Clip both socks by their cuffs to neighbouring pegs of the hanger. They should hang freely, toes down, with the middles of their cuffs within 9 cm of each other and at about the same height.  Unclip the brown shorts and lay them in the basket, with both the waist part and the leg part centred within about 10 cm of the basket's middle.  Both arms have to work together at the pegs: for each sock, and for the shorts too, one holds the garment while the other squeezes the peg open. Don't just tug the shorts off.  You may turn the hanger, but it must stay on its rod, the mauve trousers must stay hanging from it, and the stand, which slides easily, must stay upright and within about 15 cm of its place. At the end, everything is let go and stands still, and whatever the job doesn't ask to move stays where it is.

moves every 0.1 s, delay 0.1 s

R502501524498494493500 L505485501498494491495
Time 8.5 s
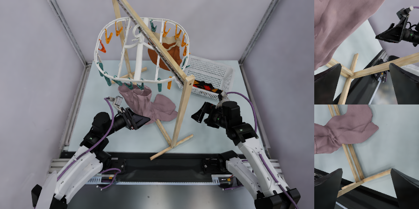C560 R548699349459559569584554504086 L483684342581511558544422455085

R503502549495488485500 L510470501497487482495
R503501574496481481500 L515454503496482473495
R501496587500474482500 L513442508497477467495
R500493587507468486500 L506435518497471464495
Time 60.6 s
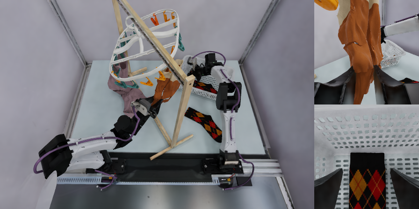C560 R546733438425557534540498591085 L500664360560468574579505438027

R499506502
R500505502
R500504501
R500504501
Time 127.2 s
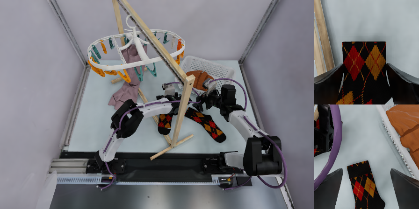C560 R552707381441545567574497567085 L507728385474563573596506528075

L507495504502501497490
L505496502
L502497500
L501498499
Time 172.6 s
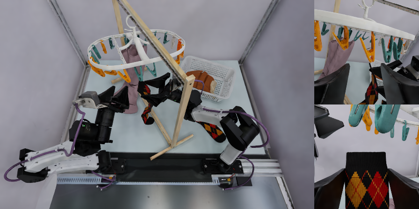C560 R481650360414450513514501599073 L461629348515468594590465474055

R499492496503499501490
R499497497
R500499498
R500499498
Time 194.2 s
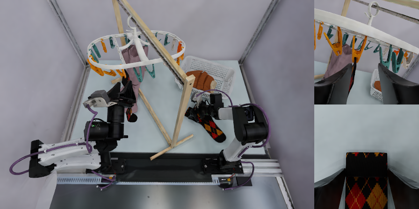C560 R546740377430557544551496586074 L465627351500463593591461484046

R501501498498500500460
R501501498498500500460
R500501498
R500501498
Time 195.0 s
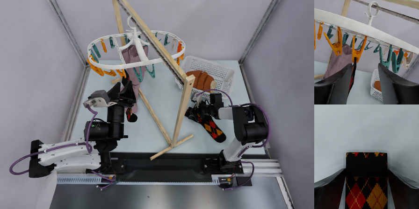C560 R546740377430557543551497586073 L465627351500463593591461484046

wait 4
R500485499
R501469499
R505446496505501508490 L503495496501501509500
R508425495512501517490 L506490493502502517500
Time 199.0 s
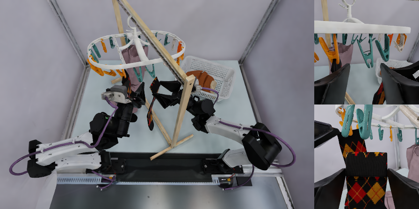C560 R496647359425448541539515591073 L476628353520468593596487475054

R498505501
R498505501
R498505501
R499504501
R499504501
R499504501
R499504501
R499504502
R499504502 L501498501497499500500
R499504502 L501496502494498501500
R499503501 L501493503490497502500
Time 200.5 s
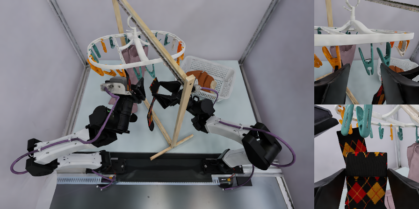C560 R495648360424449541539515591073 L476623354515477596597486481054

L504505514492498503500
L503505518495499502500
L503503520497500501500
L506498517499503500500
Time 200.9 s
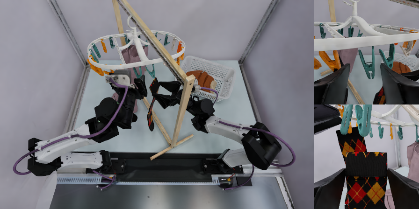C560 R495648360424450541539515591073 L476624358511484598598488487054

L507494516500504499500
L507493515500505498500
L507493514500505498500
L507492507500504497486
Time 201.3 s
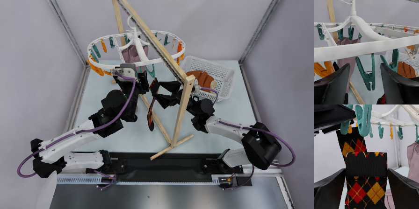C560 R495648360424450541539515591073 L478625364511486598599490488054

L508493502500504497486
L508494499500504497469
L507494498500503497478
L505493498500503497472
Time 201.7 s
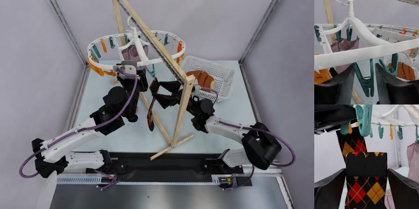C560 R495648360424450541539515591073 L479625366512486598599490487029

L503493498500502497484
L501493497500502497489
L500493497500501497490
L500493497500501497490
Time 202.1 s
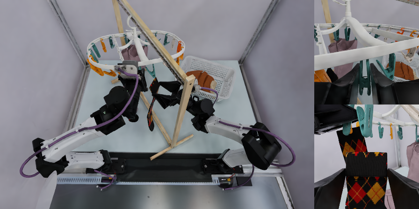C560 R495648360424450541539515591073 L480625366513486598598490486018

L500493497500501497490
R498497497501499500490 L501494498503501493490
R496494495502497500490 L502495499506500489490
R494492494503496500490 L503496500508499486490
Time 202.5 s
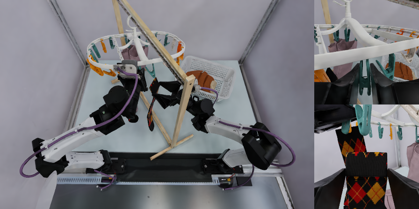C560 R495648360424450541538515591073 L480624366513486598598489485018

R492491492503495499490 L503498501510498484490
R491493492503494499490 L502497501510497483490
R491494491503494499490 L501496500511497484490
R492497493502495499490 L501496500508498488490
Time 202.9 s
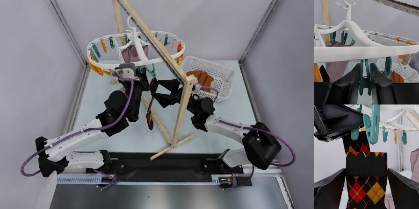C560 R494644358423448536535512593073 L481624367509477597596476485017

R492498492501495499490 L500497500508498489490
R492497492501495499490 L500498500508498489490
R492496492501495499490 L500499500507498490490
R493495495500496499490 L500500499506498493490
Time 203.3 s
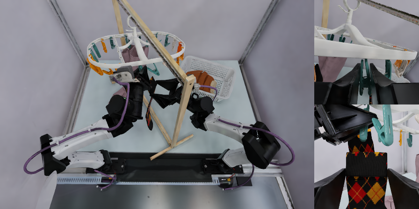C560 R492643356421447531531509595073 L482623367505470595593467485017

R493496498 L499500499504499496490
R494499499 L498501498
R495501499 L499502498
R495504499 L499504499
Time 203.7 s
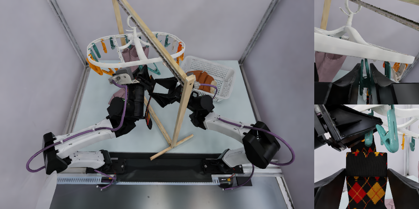C560 R492640356421446529529508595073 L482622367502466594591462484017

R496505499 L499504499
R496504499 L500503500
R496503499 L500502500
R497503499
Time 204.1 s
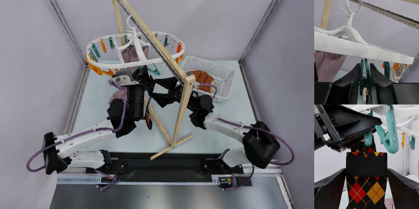C560 R491641356420447529529509595073 L482623367502465594591462484017

R498502499
hold
hold
hold
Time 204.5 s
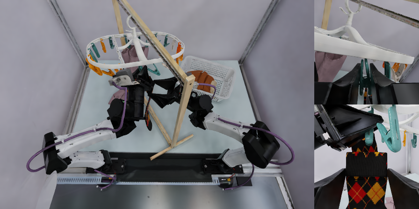C560 R490641356420448529528509595073 L482623367502465594591462485017

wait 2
R500498501
R500496503500499500490
R499494504499498501490
R499493505499497501490
R500496504
R501498503
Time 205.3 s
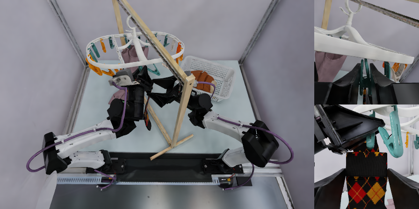C560 R489640355419448527525510596073 L482623367502465594591463485017

R503499503
R503499504
R503499504
R504499504
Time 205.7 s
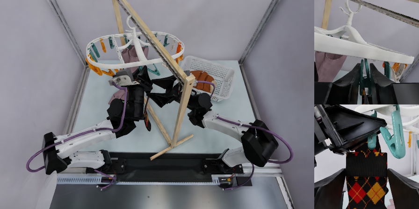C560 R489640355419448526524511597073 L482623367502466594592463484017

R503499504
R502499503
hold
hold
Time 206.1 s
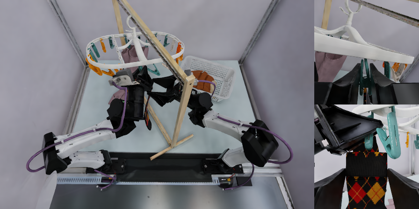C560 R490639356419448527525511596073 L482623367502466594592463484017

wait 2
R500499501
R499497502
R499496503
R499496503
R499498502
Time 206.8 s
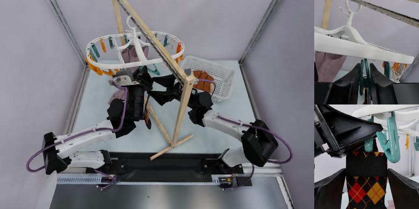C560 R489638356419447526525510596073 L482623367502466594592463484017

hold
R499502501
R499502501
hold
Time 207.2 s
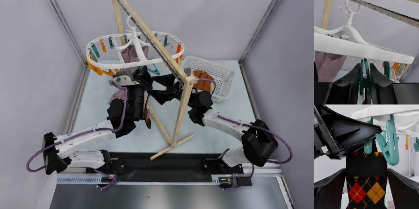C560 R489637357419447526525510596073 L482623367502466594592463484017

hold
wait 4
R500498500
R499496501
R498494501
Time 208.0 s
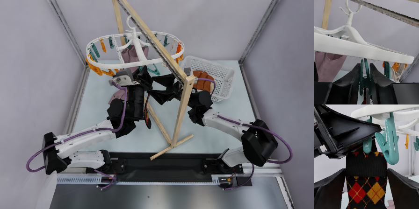C560 R489638357419448527525511596073 L482623367502466594592463484017

R498494501
R498495501
R498497501
R498498501
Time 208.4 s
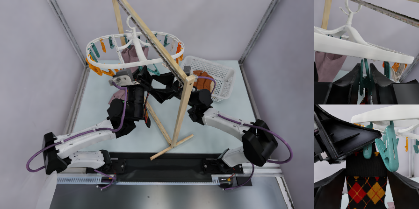C560 R489635357419447526525510596073 L482623367502466594592463484017

hold
hold
hold
hold
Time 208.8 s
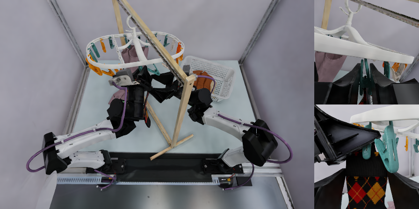C560 R488635358419448527525511596073 L482623367502466594592463484017

hold
L499500500500500500514
L498501500500500500512
L497501500500500500522
L497501500500500500512
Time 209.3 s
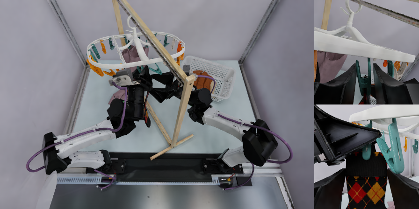C560 R488635358419448527525511596073 L482623367502466594592463484029

L497502500500500500516
L498502500500500501509
L498503500499500501506
L499503501
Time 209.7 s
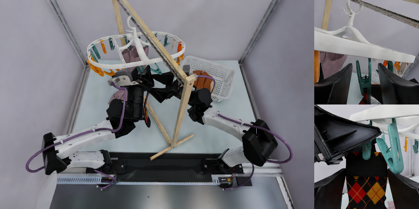C560 R488635358419448527525511596073 L482623367502465594591462484046

L498505495
L498506489
L498508484
L497507480
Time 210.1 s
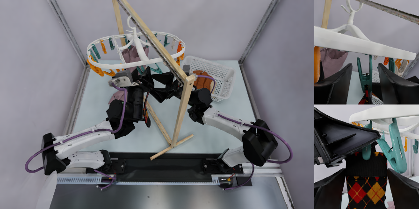C560 R488635358419448527525511596073 L482625366503466594592463484046

L494505481
L492504484500497499500
L490503487500497499500
L491502491500497499500
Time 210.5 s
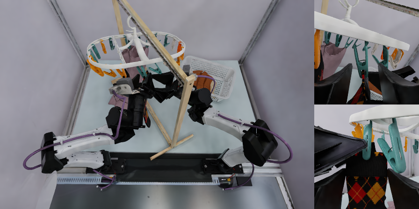C560 R488635358419448527525511596073 L483627360505466594591464482046

L492502491500497499500
L493503491499497499500
L495505490
L495505490
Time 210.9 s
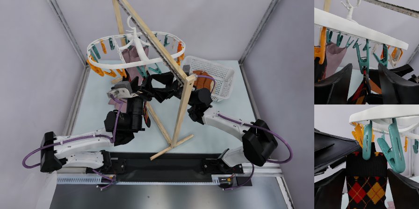C560 R488635358419448527525511596073 L482627358504465593591463482046

L494505493
L495504496499497501500
L495504498
L497504499
